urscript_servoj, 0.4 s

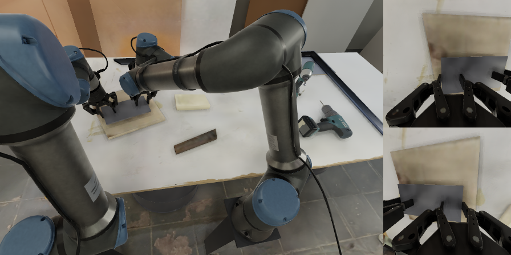R joints -50 -122 -92 -52 99 23, 568 55 56, -4 16 -99, 28 -95 -17, 50. L joints -81 -105 -118 -46 81 -10, 520 206 53, 5 -16 -99, 30 -94 16, 50. Camera -116 7 748, 58 -18 -79, -18 -98 9
servoj([-0.8717, -2.1294, -1.6080, -0.9027, 1.7270, 0.4083]) # right
rq_move(108) # right
servoj([-1.4223, -1.8245, -2.0639, -0.7971, 1.4091, -0.1739]) # left
rq_move(108) # left

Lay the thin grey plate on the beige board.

servoj([-0.8942, -2.1896, -1.5209, -0.9320, 1.7382, 0.3823]) # right
rq_move(111) # right
servoj([-1.4276, -1.8897, -1.9895, -0.8043, 1.4029, -0.1774]) # left
